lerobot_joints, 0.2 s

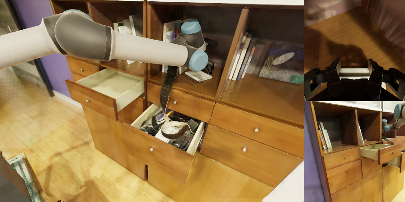R joints -205 -12 26 -139 -86 -6, 988 -290 374, 55 -17 -82, -30 -95 0, 54. Camera 205 -594 708, 61 55 -57, 68 -73 1
{"j1.pos": -204.9, "j2.pos": -12.2, "j3.pos": 26.3, "j4.pos": -138.8, "j5.pos": -85.7, "j6.pos": -6.0, "grip.pos": 63}

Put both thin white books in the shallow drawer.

{"j1.pos": -205.1, "j2.pos": -13.9, "j3.pos": 28.7, "j4.pos": -138.0, "j5.pos": -85.5, "j6.pos": -7.2, "grip.pos": 64}
